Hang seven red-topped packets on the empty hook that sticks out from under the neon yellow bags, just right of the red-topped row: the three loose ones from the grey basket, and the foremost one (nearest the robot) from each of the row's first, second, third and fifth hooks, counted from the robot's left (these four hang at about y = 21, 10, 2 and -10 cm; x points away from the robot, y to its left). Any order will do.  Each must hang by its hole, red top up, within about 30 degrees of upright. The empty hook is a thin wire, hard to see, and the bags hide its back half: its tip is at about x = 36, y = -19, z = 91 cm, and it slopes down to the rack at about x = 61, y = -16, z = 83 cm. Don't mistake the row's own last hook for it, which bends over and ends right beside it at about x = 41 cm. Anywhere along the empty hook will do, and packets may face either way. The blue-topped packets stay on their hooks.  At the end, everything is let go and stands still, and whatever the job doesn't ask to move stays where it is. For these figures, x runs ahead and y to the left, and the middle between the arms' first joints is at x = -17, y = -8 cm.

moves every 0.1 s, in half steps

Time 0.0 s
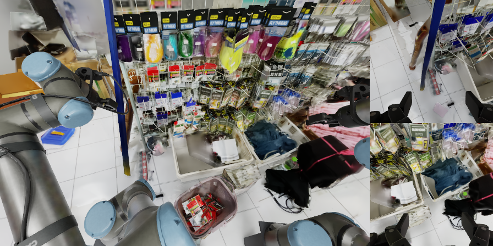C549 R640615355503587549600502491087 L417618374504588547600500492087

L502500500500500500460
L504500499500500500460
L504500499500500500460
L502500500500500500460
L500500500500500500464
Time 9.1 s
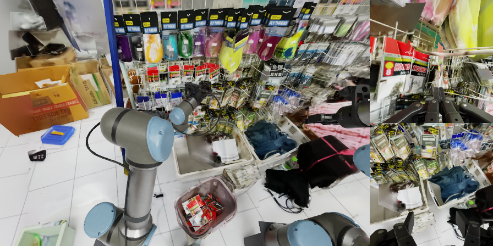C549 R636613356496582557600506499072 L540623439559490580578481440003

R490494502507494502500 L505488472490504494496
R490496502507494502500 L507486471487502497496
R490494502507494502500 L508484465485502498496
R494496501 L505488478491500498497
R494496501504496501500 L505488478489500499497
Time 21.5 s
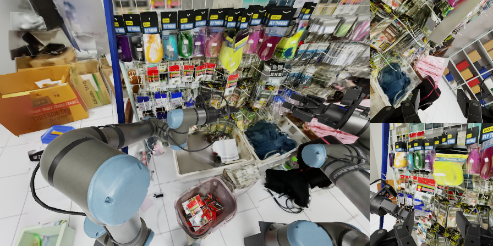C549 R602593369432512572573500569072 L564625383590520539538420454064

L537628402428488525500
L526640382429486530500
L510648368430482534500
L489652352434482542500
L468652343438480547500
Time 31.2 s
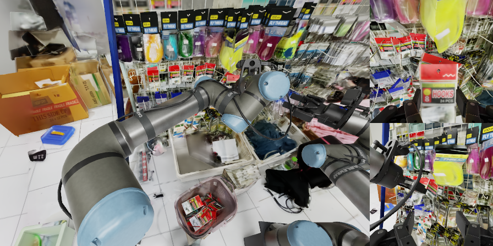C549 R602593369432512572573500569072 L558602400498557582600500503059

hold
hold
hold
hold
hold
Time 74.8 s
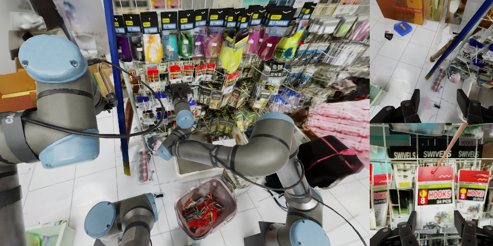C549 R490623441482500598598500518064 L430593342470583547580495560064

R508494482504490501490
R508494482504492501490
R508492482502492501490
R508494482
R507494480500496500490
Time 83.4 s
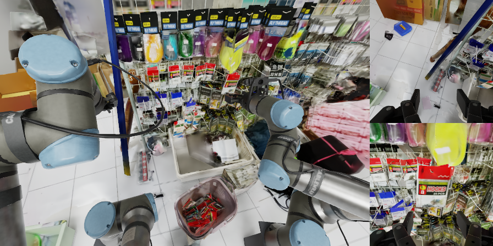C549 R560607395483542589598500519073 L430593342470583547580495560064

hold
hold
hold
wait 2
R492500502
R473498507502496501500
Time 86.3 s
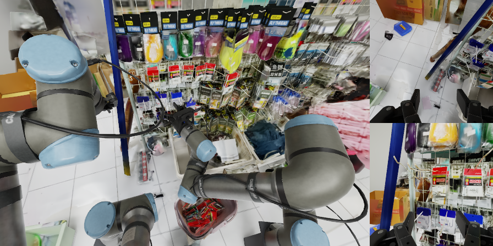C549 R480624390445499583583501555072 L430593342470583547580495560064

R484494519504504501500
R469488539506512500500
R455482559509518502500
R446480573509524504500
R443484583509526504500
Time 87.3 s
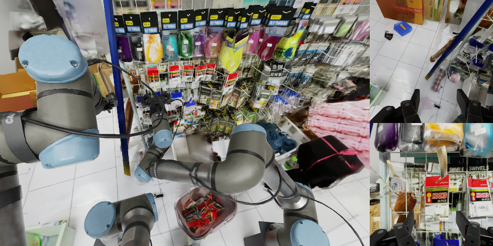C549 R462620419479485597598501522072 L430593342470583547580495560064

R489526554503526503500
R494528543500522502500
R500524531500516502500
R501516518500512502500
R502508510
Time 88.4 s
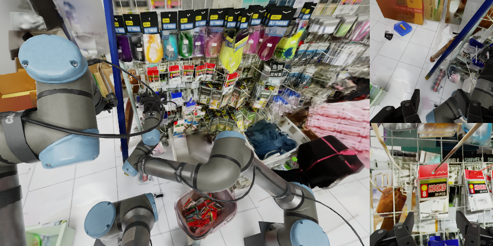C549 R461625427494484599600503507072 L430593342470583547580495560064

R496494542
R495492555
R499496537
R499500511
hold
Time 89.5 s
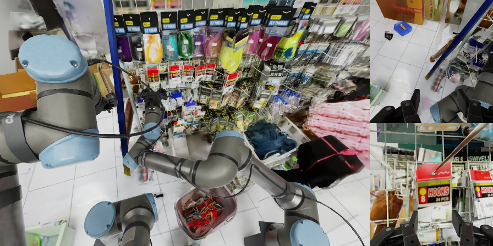C549 R460624435494484599600503507059 L430593342470583547580495560064

R500500500500500500491
R500498500500500500491
R500498498
R501496498
R502494493
R503494489
R504494483
R507492480
R506492476
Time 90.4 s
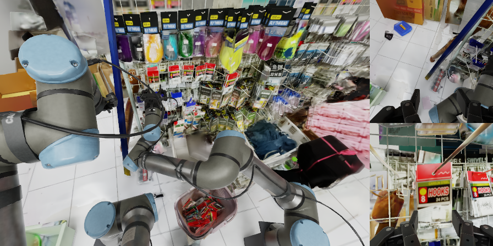C549 R461623432494484599600502507059 L430593342470583547580495560064

R506492476500502500490
R506492476
R507492478
R506494476500496500490
R504496476500494500490
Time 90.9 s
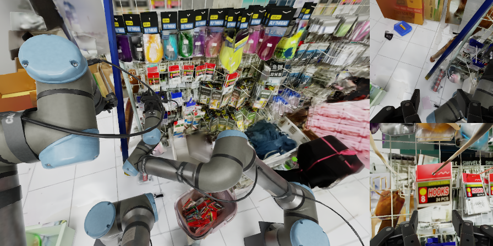C549 R462623426493484599600502507059 L430593342470583547580495560064

R504496476500488500490
R504498476500486500490
R504498476498484499490
R504498476498486499490
R504496476500486500490
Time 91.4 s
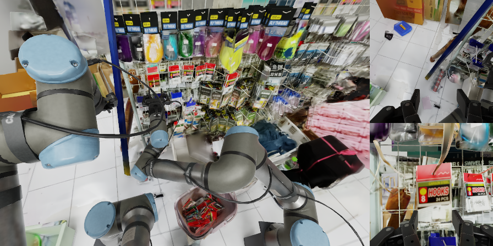C549 R463623421483486597598501518059 L430593342470583547580495560064

R504494476500484500490
R506494476500488500490
R506494476498492500490
R506494476500496500490
R506494476
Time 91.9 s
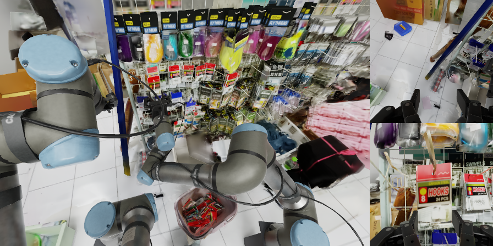C549 R464623416475486596597501525059 L430593342470583547580495560064

R506494476500496500490
R506494476500494500490
R506492476498494500490
R506492476500494500490
R506494476498496500490
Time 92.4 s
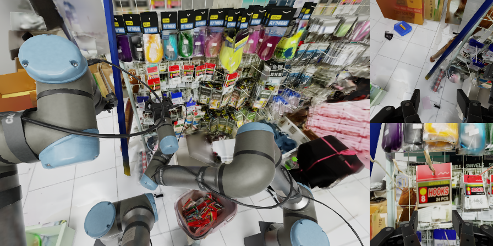C549 R465622410472487595596501529059 L430593342470583547580495560064

R506496476500496498490
R504494474498496499490
R506494474498496499490
R506494474496496499490
R506496474496496499490
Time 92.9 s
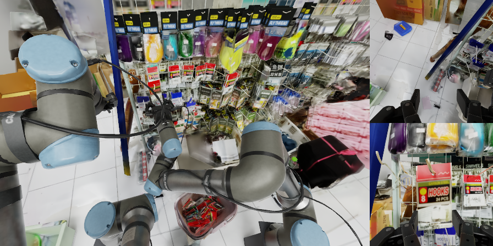C549 R467622405469490594595500531059 L430593342470583547580495560064

R504496474496496499490
R504496474498496499490
R506496474496496499490
R505496472493494498490
R507494469489494497490
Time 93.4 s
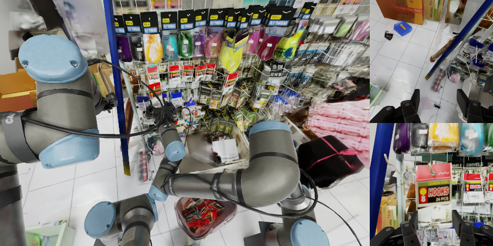C549 R468622399465494594594500535059 L430593342470583547580495560064

R506494467484496494490
R506494476487498497490
R504492476486498495490
R506490476486496495490
R504490476488498495490
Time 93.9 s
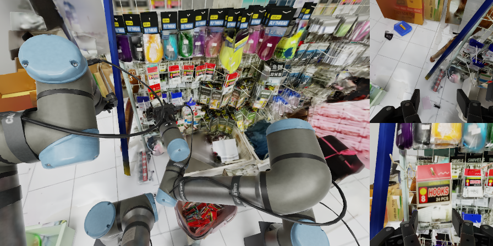C549 R469621394464505593593500536059 L430593342470583547580495560064

R505490478486498495490
R502488477486498495490
R503488479489496497490
R501486481491498496490
R501486479489498497490
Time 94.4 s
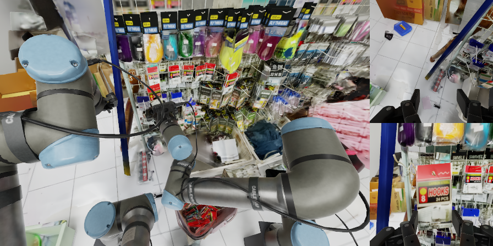C549 R470619389463516591593500538059 L430593342470583547580495560064

R501480473486498495490
R501480473486498495490
R502478468486498493490
R504474466484498494490
R505472464491498496490
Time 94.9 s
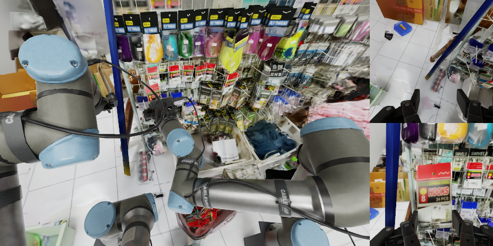C549 R470615383462527589592500539059 L430593342470583547580495560064

R508472467
R505482478
R504492491
hold
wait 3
R520490507
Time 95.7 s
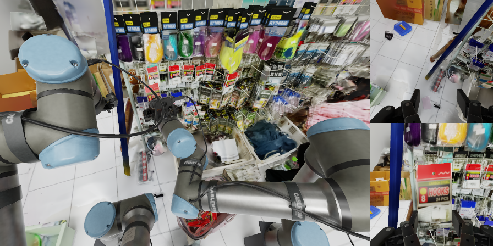C549 R471612378462529588592500539059 L430593342470583547580495560064

R572470523498504500490
R645448544493510498490
R715436550491516496490
R763438544489520497490
R788454528489520497490
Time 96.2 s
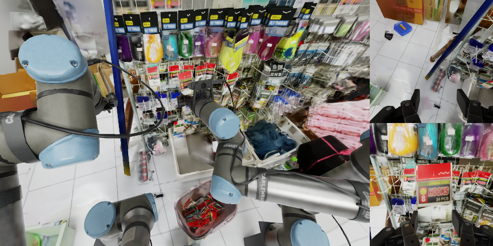C549 R512600387472534590595500530059 L430593342470583547580495560064

R785474510487520497490
R756494493487518497490
R702504482489516499490
R630508483494510500490
R556506492
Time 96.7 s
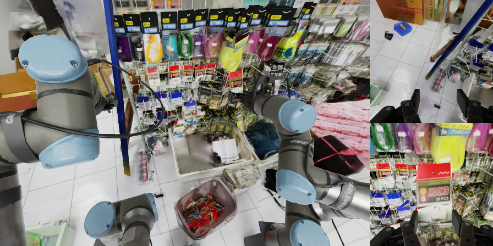C549 R559599385483542589598501518059 L430593342470583547580495560064

R514502498
hold
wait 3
R497516519
R493546555
R495560571
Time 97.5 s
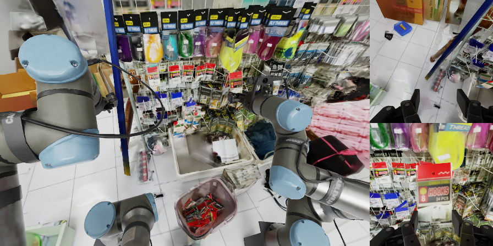C549 R559604391483542589598501518059 L430593342470583547580495560064

R500542548
R500514515
hold
hold
hold
R500500500500500500514
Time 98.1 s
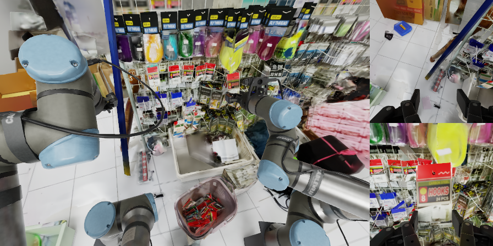C549 R559607395483542589598501518059 L430593342470583547580495560064

R501500498500500500506
R501500498500500500506
hold
hold
hold
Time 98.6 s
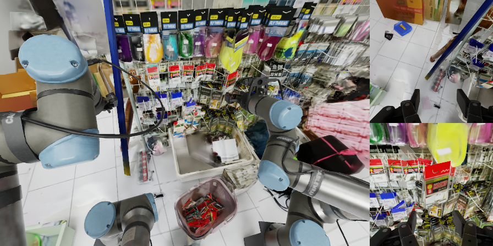C549 R559607394483542589598501518065 L430593342470583547580495560064

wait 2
R496500501
R483500504504498501500
R465498509508498500500
R447500511513496501500
R433502513516496500500
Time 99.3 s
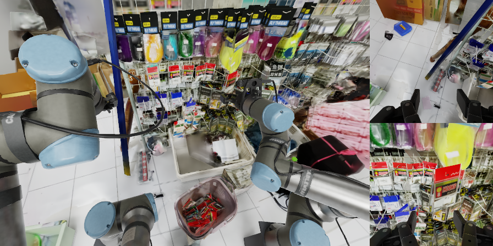C549 R553607396482537591598500520065 L430593342470583547580495560064

R422504511519494501500
R415510507521494501500
R414516501521494503500
R414522495523496502500
R417528488523498502500
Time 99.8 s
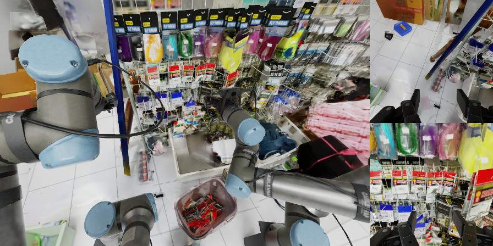C549 R534609396477520595597498524065 L430593342470583547580495560064

R423534480521498503500
R430538475520498505500
R441542470518498506500
R451544469516500504500
R461546469512500505500
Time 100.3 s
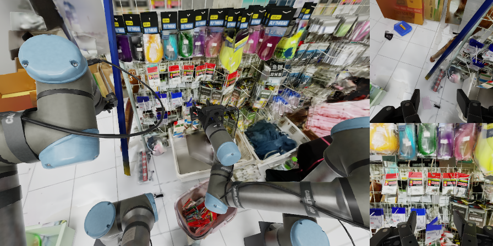C549 R520618390476505597597499524065 L430593342470583547580495560064

R468542471509502504500
R477538475507502504500
R485530481507502502500
R491518488
R494510493
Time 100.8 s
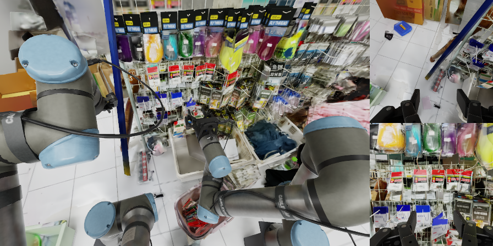C549 R516624385477499597597500523065 L430593342470583547580495560064

R498504499
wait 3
R494498508
R482490527503500503500
R465482556507502504500
R452476587512504507500
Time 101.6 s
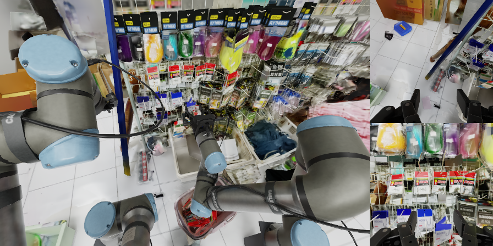C549 R511623392477496597597502523065 L430593342470583547580495560064

R446472613515508509500
R451472632519510510500
R465476647523510509500
R485484650527512508500
R503490648526512506500
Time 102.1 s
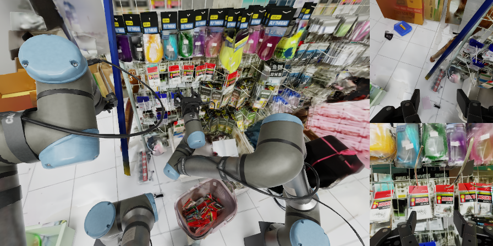C549 R503617423486478597599505516065 L430593342470583547580495560064

R518496634526514504500
R527500615523512502500
R530502585519510501500
R522504554513506501500
R512502524
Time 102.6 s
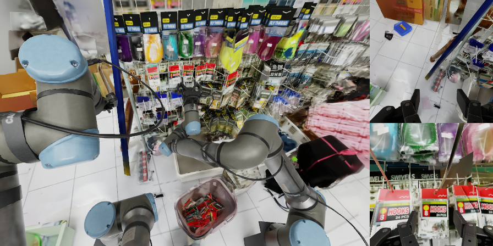C549 R508617444494463593599505509065 L430593342470583547580495560064

R501500506
hold
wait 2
R499490521500494500500
R494476557500484502500
R496472573499480502500
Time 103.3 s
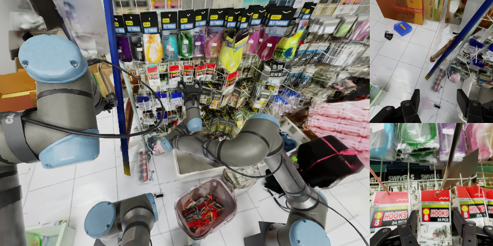C549 R508615450489463592599506514065 L430593342470583547580495560064

R498484548499488502500
R502498516
R500502502
hold
hold
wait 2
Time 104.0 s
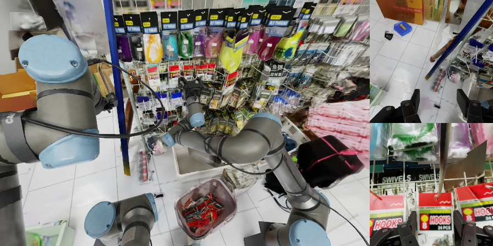C549 R508613454486464592598506518065 L430593342470583547580495560064

R500500500500500500486
R500498500500500500486
R500498500500500500487
R500498500500500500492
R500498500500500500492
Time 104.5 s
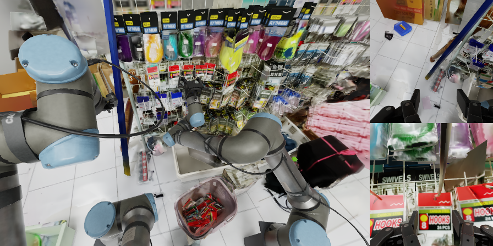C549 R508613454486464592598506518060 L430593342470583547580495560064

R500498500500500500492
R502496500
R503496497
R504494493
R503494489
R504494483501500498490
R503494479
R502494477
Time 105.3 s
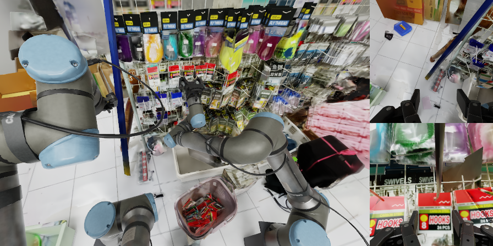C549 R508613451485463592598505518060 L430593342470583547580495560064

R502494475
R504496476
R506498476500502498490
R507498478
R508498475497502497490
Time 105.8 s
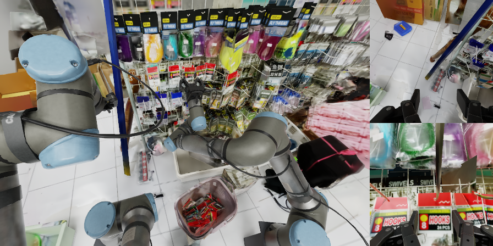C549 R510612446486464592599504517060 L430593342470583547580495560064

R508498475
R506498474496500499490
R504498474496500499490
R504496476
R504496476495500497490
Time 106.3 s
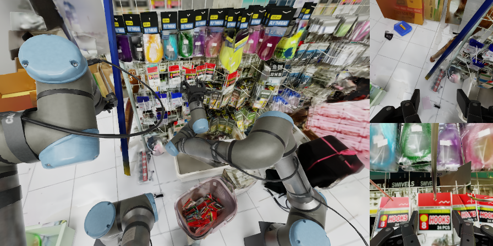C549 R511612440486467593599503516060 L430593342470583547580495560064

R504496476
R504496474493500498490
R504496474
R504496474493500498490
R504496474
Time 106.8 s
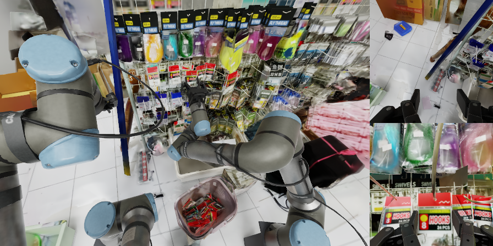C549 R512612435485471595599502516060 L430593342470583547580495560064

R504496474493500498490
R504496474
R504494476493500498490
R502494477
R502494475493500498490
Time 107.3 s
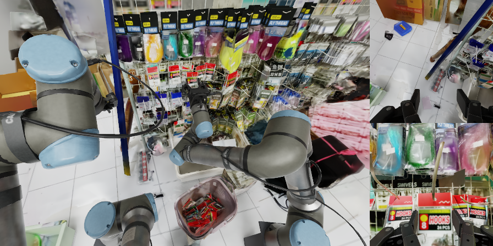C549 R513611430485476596599501516060 L430593342470583547580495560064

R502496475493500498490
R504496474491500498490
R504496474493500498490
R504494474493500498490
R502494475493500498490
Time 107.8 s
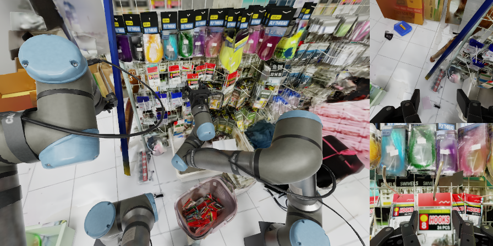C549 R513610424485482597599500516060 L430593342470583547580495560064

R502494475491500498490
R502494475491500498490
R504494474492500500490
R504494474492500500490
R504494474489500499490
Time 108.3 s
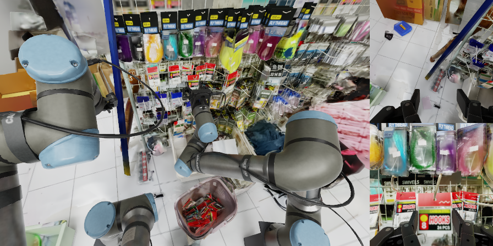C549 R514609419485489598599500515060 L430593342470583547580495560064

R504492474485498498490
R504492474483498498490
R503492472483498498490
R503490472481498497490
R503490472478496495490
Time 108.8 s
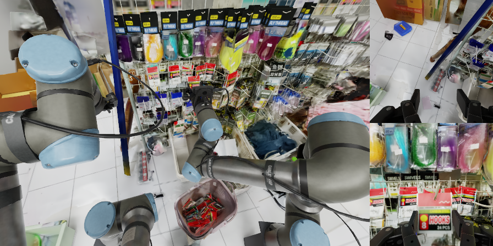C549 R514607413483503599599499517060 L430593342470583547580495560064

R506486474476496496490
R504488474476494496490
R506484474472494497490
R506484474470492495490
R506482476466492494490
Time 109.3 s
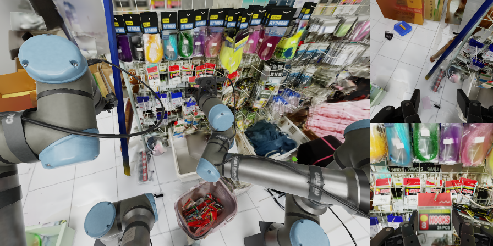C549 R515604407479525595598499522060 L430593342470583547580495560064

R507478478465490492490
R509476479463488491490
R512474481463486491490
R513474484467488492490
R511474487471490493490
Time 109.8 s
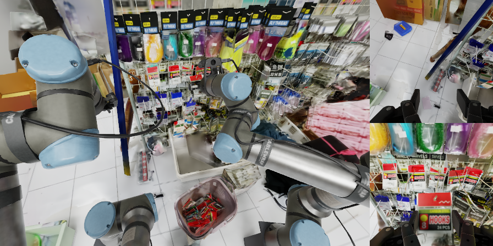C549 R517599403474552581595500531060 L430593342470583547580495560064

R510476489480494493490
R510476491486496495490
R510478491493498498490
R510476491
R510474489
